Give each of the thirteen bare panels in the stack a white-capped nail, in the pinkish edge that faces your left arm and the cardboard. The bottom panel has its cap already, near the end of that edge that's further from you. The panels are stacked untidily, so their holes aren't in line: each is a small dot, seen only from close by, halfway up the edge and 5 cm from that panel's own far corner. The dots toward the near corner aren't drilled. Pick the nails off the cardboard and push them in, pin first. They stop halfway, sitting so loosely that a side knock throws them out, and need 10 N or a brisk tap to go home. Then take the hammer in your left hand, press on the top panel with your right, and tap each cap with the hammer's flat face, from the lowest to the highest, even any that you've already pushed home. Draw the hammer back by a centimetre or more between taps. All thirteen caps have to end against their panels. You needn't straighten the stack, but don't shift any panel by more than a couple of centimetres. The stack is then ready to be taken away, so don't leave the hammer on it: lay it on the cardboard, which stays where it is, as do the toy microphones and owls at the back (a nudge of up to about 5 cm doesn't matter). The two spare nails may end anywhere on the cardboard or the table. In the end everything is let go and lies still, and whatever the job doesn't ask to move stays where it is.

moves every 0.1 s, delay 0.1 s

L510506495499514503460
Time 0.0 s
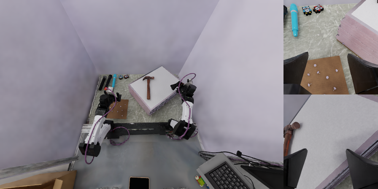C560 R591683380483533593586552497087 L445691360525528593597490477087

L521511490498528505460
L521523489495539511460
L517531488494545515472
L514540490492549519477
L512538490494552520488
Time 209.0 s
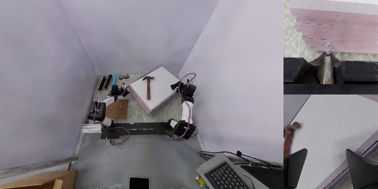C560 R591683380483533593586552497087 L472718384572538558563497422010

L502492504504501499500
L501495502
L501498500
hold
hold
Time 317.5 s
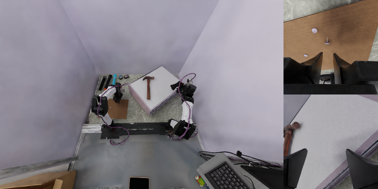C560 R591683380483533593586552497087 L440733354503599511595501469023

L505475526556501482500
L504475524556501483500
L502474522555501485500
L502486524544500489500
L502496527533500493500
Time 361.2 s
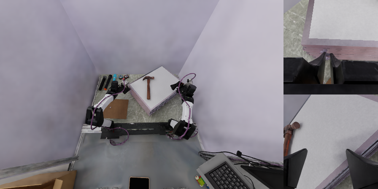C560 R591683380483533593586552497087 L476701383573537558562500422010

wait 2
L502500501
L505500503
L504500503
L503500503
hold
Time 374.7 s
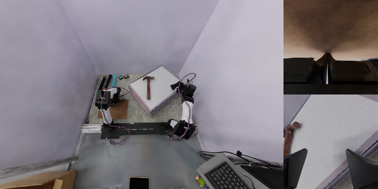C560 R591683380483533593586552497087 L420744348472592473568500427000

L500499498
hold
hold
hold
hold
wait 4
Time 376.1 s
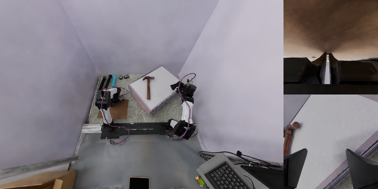C560 R591683380483533593586552497087 L420744347471592473568500427027

hold
hold
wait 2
L500494500
L499488499499500500500
L503480506503502496500
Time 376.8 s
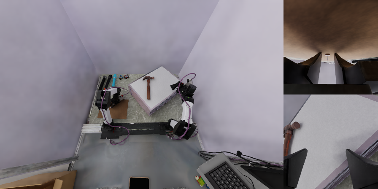C560 R591683380483533593586552497087 L420744346471591471568498427028

L506473514508504492500
L509471522521506479500
L509471525532508467500
L504473513539507458495
L500479503542507455495
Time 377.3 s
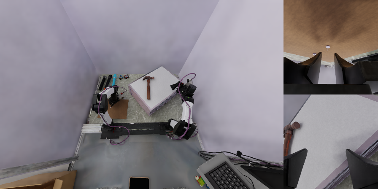C560 R591683380483533593586552497087 L420735347493599490567497425028

L502484501542508456495
L504485506543510457500
L501486514544509462500
L496486519546507466500
L493498523538504477500
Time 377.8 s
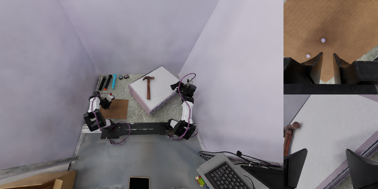C560 R591683380483533593586552497087 L416731340540586531569494428023

L491507525531501487500
L501515523520503493500
L508519518513503495500
L508514514509503497500
L507509512508502498500
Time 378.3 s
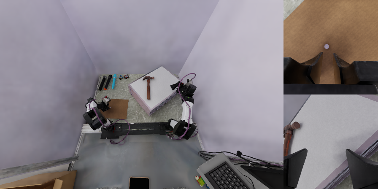C560 R591683380483533593586552497087 L416738342550574545570496428023

L503503513507502499500
L502500513507501499500
L501498512507501499500
L501497512507501499500
L501498511506501498500
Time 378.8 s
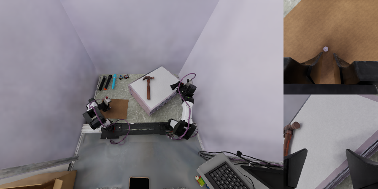C560 R591683380483533593586552497087 L417739342551573545569498427023

L501498510506501498500
L501498509505501499500
L501498506504500499500
L501498504
hold
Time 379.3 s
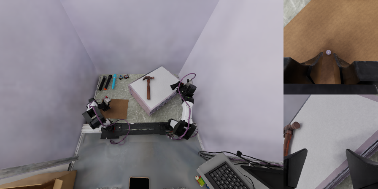C560 R591683380483533593586552497087 L417739345552570549568500427023

hold
hold
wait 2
L502492500504499496495
L505484501510499492495
L501475498520493487495
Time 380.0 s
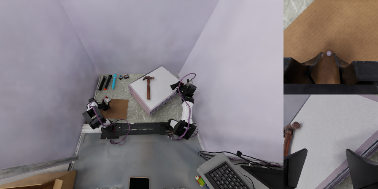C560 R591683380483533593586552497087 L418738346554567551568501427019

L497470493527488483500
L494471487531482481500
L494472485533481481500
L491485492527482485500
L487497499521483489500
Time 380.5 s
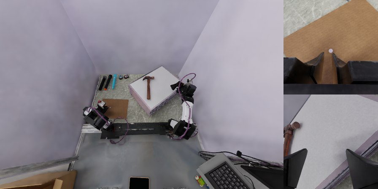C560 R591683380483533593586552497087 L413731341547536581585506448018

L493505507514490493500
L497509511509495498500
L501509512505498498500
L505509510502499497500
L507506507501500496500
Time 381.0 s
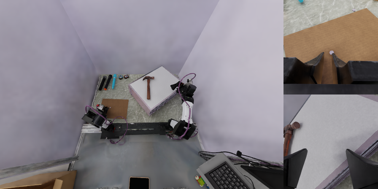C560 R591683380483533593586552497087 L415735342543525587589503455018

L506504504500499496500
L502500503
L501499502
L498497502
L498497502
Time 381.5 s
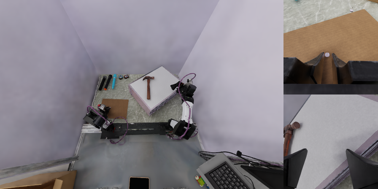C560 R591683380483533593586552497087 L417737343543524587589501455018

L499498501
L499498501
L500498501
hold
hold
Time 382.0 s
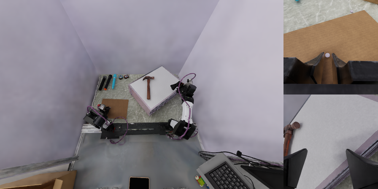C560 R591683380483533593586552497087 L417736343543524587590499456018

hold
hold
hold
L501505502
L502510505
L502511505
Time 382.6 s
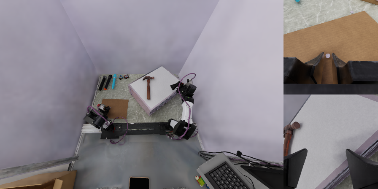C560 R591683380483533593586552497087 L417737344544523587589500455018

L499510505
L495506505
L495504503
L497504502
L498504500
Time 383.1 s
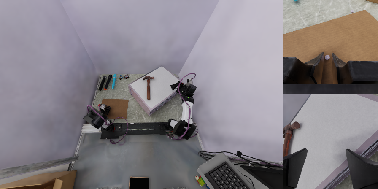C560 R591683380483533593586552497087 L417738345544522587589501455018

L499504500
L500504499
L500504499
L500504499
L499503499
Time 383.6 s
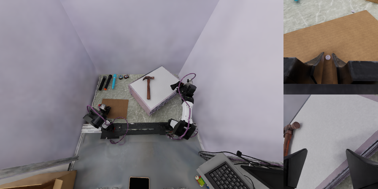C560 R591683380483533593586552497087 L417739345544522587589500455018

L499502499
hold
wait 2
L499501500500500501495
L499501500500500501495
L499500500500500501495
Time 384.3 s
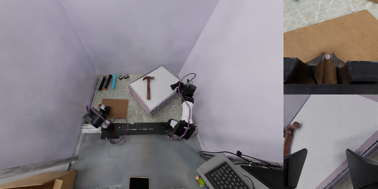C560 R591683380483533593586552497087 L417739345544523587589500455013

L499500500500500501495
L499500500500500501495
L500500500500500500495
L500500500500500500495
hold
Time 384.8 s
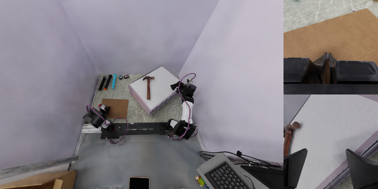C560 R591683380483533593586552497087 L417740345543523587589500455000

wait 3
L500497499497499500508
L500495497494499499500
L496495495483498505500
L493496494472499510500
L492496495464501517500
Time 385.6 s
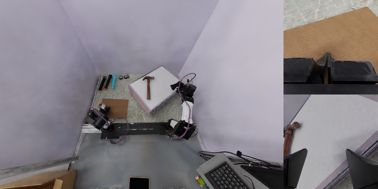C560 R591683380483533593586552497087 L417738345542534584589502455000

L494499494458502520500
L496504491453501521500
L494505488452499524500
L491503488452499528500
L489501489453499531500
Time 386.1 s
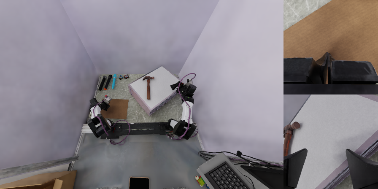C560 R591683380483533593586552497087 L418735346535578552581503442000

L489500490455499534500
L488497491457500537500
L488494491459500539500
L488491492461501541500
L491493495465503538500
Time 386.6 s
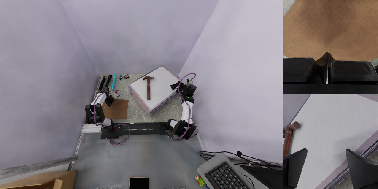C560 R591683380483533593586552497087 L420736348502600502572500431000

L495495497469504535500
L495503498479503525500
L494509499488501517500
L492511496495499511500
L492511496497498508500
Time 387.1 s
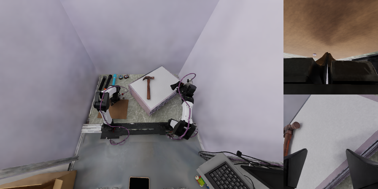C560 R591683380483533593586552497087 L422740349476594476567498426000

L493512496498498506500
L494513495498499505500
L494511494498499504500
L494508495499499504500
L494505497499499504500
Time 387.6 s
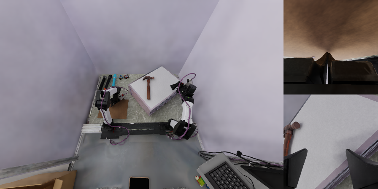C560 R591683380483533593586552497087 L421743347474593473567497426000

L495504497499499504500
L495503498499499504500
L495502498500499504500
L495501498500499504500
L495501498500499504500
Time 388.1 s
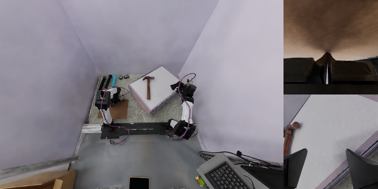C560 R591683380483533593586552497087 L421744347474593473567497426000

L496501498500499503500
L497501498
L498501499
hold
hold
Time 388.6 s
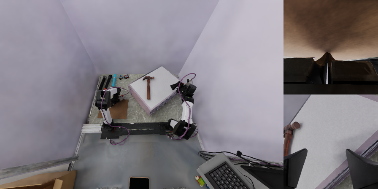C560 R591683380483533593586552497087 L420744347471592473568499427000

hold
hold
L500500499500500500528
L500500499500500500528
L500500499500500500522
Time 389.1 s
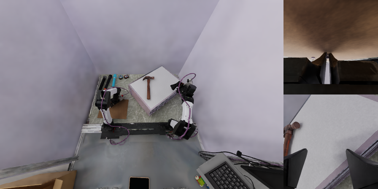C560 R591683380483533593586552497087 L420744347471592473568499427027

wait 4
L500493500
L500487499499500500500
L503480505502502496500
L507472511506504492500
L509469517519506478500
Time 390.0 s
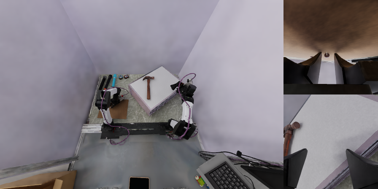C560 R591683380483533593586552497087 L420743346472592472568498426028

L511468521530508466500
L506469510537508457495
L505475499539509453495
L506482497539511454495
L509483501541513455500
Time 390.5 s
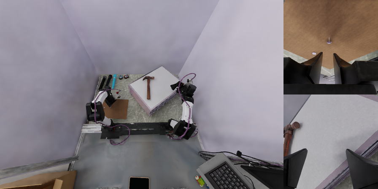C560 R591683380483533593586552497087 L417733343512599509569498428024

L506484510543512460500
L502483515546510464500
L499494520538506475500
L497504523531503484500
L507511522521504491500
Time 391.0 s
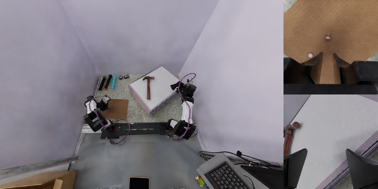C560 R591683380483533593586552497087 L413733341544579543572498430023

L514516518513505492500
L513510514509504494500
L512505512508504495500
L509498512508503496500
L508495511508503497500
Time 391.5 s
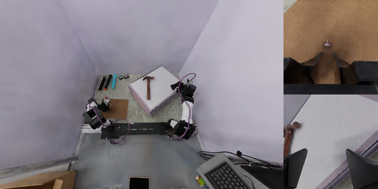C560 R591683380483533593586552497087 L415740342549575545570498429023

L507493511507502497500
L507493510507502497500
L507493510507502496500
L507493509506502496500
L506493509506502497500
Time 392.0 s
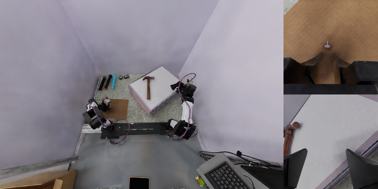C560 R591683380483533593586552497087 L416740343550573547570499428023

L504495507504502498500
L502496505503501499500
L500497503
L499498501
hold
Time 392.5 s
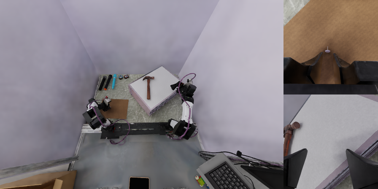C560 R591683380483533593586552497087 L418739344552570549569499427023

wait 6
L500504502
L502509504
L502511504
L503513503
L503513499497498499500
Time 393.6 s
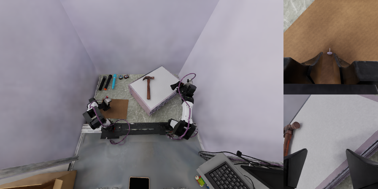C560 R591683380483533593586552497087 L417739346551570550567503426023

L504512496496498498500
L503511496496498498500
L503510495496498498500
L503510494496499497500
L504510494496499497500
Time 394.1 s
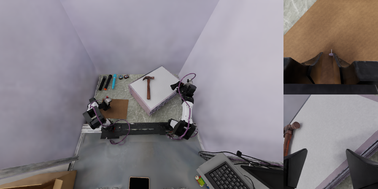C560 R591683380483533593586552497087 L418740347551570551567504426023

L503509494496499498500
L502505496
L500502499
hold
hold
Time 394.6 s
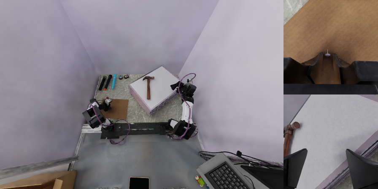C560 R591683380483533593586552497087 L419742345553570549568500427023

L499500499
L498500499
L498500499500500501494
L499500499500500501494
L499500499500500501488
L498500499500500501490
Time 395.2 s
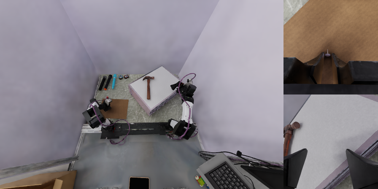C560 R591683380483533593586552497087 L419742345553570549568499427016

L498500499500500501491
L498500499500500501494
L499500500500501501495
L499500500500501501495
L500492499499500500504
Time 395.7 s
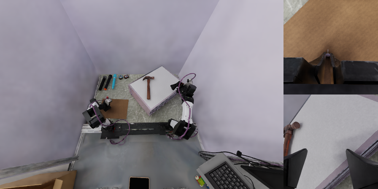C560 R591683380483533593586552497087 L419742345553570549569499427010

L501484498
L503466504500498498500
L507449512502496496500
L520438530507496493500
L535436542511496490500
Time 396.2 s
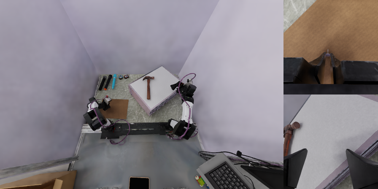C560 R591683380483533593586552497087 L418732348550570551569503428010

L554439546512499485500
L561439550514499483500
L563435553516499482500
L564431555518500481500
L564429554518500481500
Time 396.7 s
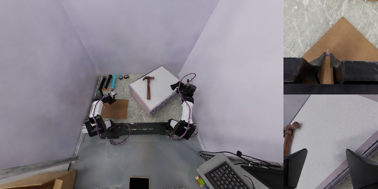C560 R591683380483533593586552497087 L441717361560558555566502425010

L563428554517500481500
L560436550514501483500
L557446546511501485500
L544464535507501489500
L533474526505501493500
